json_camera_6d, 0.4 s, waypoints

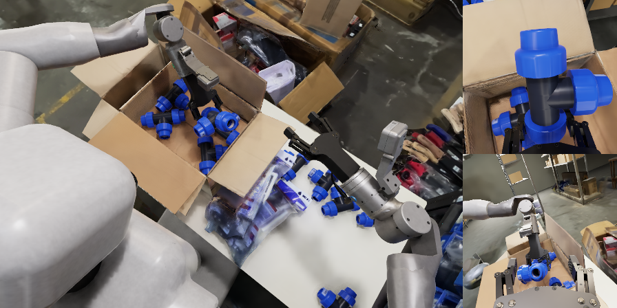R 144 -60 576, -63 -73 27, 74 -46 49, 71. L -60 -113 834, 39 78 49, -77 57 -30, 55. Camera 1058, 0 -35 -94
{"right": {"position": [0.144, -0.060, 0.576], "rotation": [0.234, -0.506, -0.830, 0.742, -0.459, 0.489], "gripper": 0.071}, "left": {"position": [-0.060, -0.113, 0.834], "rotation": [0.510, 0.260, -0.820, -0.766, 0.571, -0.295], "gripper": 0.055}}

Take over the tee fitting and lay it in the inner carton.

{"right": {"position": [0.144, -0.060, 0.576], "rotation": [0.235, -0.506, -0.830, 0.742, -0.458, 0.489], "gripper": 0.072}, "left": {"position": [-0.101, -0.097, 0.882], "rotation": [0.359, 0.729, -0.582, -0.925, 0.361, -0.118], "gripper": 0.014}}
